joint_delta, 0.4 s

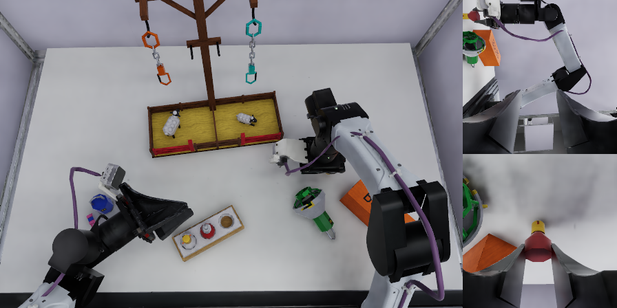R joints 11 117 88 -61 0 -79, 374 -262 51, 0 0 -100, 100 1 0, 32. L joints -28 61 13 54 27 -96, 225 71 234, 59 -81 6, 2 9 100, 46. Camera 68 -35 899, 37 2 -93, 0 -100 -2

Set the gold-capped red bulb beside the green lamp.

R501498496506501501522 L500500500500500500499
